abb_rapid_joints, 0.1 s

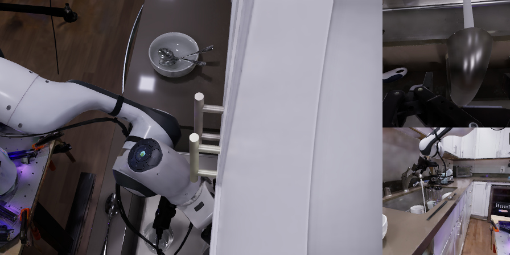R joints -3 19 -10 -101 12 155 -13, 766 -151 165, 57 -7 -82, 11 99 -1, 88. Camera 697 -439 1135, -6 48 -87, 99 12 0
MoveAbsJ [-2.6,18.7,-9.5,-101.2,11.7,155.1,-12.7], vmax, fine, tool0;
g_MoveTo 87.6;

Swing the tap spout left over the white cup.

MoveAbsJ [-3.7,18.1,-8.1,-101.6,13.7,154.6,-14.9], vmax, fine, tool0;
